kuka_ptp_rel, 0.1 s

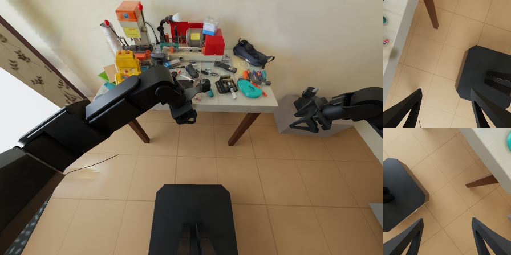R joints -9 60 9 -92 -63 46 68, 477 -386 198, 26 33 -91, 79 -62 0, 63. L joints 43 -27 -55 110 56 -9 -85, 477 27 234, 12 -40 -91, -96 -29 0, 66. Torso joints 20. Base. Camera 216 25 594, 49 -1 -87, 0 -100 1

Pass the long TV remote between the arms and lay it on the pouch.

R: GRIP(64.4)
L: GRIP(66.2)
SET_base({forward 4.8, left 0.2, turn_left 0.06})
